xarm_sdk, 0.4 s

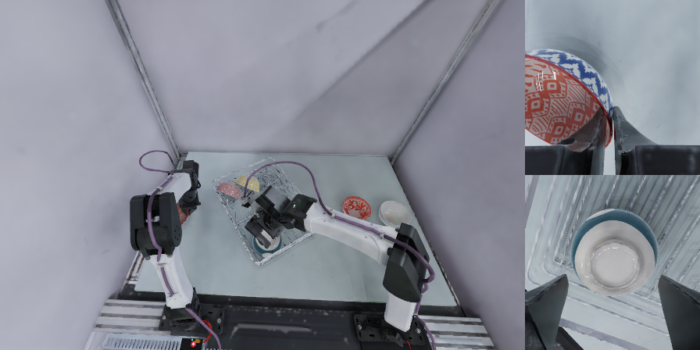R 255 72 130, 27 42 -87, 84 -55 0, 83. L 370 410 49, 15 37 -92, 37 -88 -29, 5. Camera -83 70 830, 65 3 -76, 4 -100 -1
right.set_servo_cartesian([255.0, 71.9, 129.6, 179.8, -29.8, 57.0])
right.set_gripper_position(840)
left.set_servo_cartesian([370.2, 409.8, 48.9, -162.6, -15.7, 18.2])
left.set_gripper_position(49)

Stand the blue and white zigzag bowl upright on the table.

right.set_servo_cartesian([257.9, 76.9, 126.5, 178.6, -32.9, 57.6])
right.set_gripper_position(746)
left.set_servo_cartesian([370.9, 408.9, 44.7, -162.9, -15.9, 18.1])
left.set_gripper_position(0)
